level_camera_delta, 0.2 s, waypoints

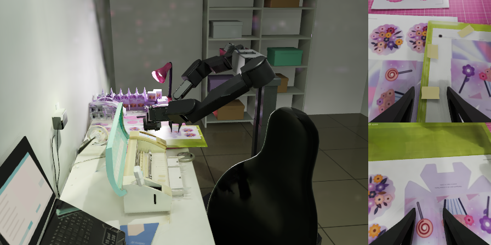R -55 785 2009, -3 68 -73, -100 -6 -2, 38. L -197 763 1965, -16 74 66, 98 3 19, 45. Camera 805, 0 34 94, 100 0 0

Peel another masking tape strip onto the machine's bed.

R505511508503501498501 L501512498499500499501
